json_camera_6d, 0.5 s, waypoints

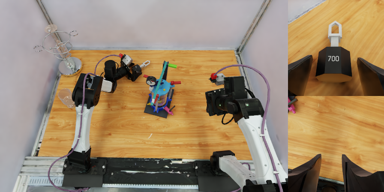R 299 53 843, -13 -7 99, 97 -22 11, 35. L -45 -166 1164, 78 -48 39, 61 69 -38, 73. Camera 962, -2 -50 -86
{"right": {"position": [0.299, 0.053, 0.843], "rotation": [-0.208, -0.973, -0.097, 0.970, -0.218, 0.108], "gripper": 0.035}, "left": {"position": [-0.045, -0.166, 1.164], "rotation": [0.089, -0.540, -0.837, 0.614, 0.691, -0.381], "gripper": 0.073}}

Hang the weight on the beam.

{"right": {"position": [0.298, 0.053, 0.843], "rotation": [-0.211, -0.973, -0.092, 0.969, -0.221, 0.109], "gripper": 0.036}, "left": {"position": [-0.042, -0.166, 1.173], "rotation": [0.086, -0.566, -0.820, 0.616, 0.677, -0.403], "gripper": 0.074}}
